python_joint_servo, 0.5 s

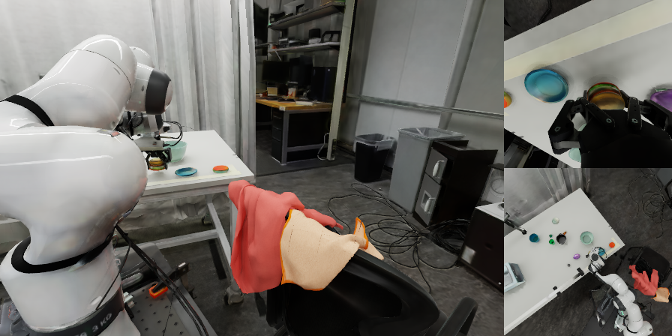R joints 53 61 17 -65 -23 135 22, 732 -366 29, 18 -12 -98, 60 80 1, 74. Camera -387 -27 456, 73 -58 -36, -62 -78 0
arm.servo_j([0.918, 1.063, 0.301, -1.130, -0.407, 2.357, 0.380])
arm.gripper.move(0.074)

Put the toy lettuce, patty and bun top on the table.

arm.servo_j([0.919, 1.078, 0.296, -1.129, -0.407, 2.369, 0.378])
arm.gripper.move(0.035)
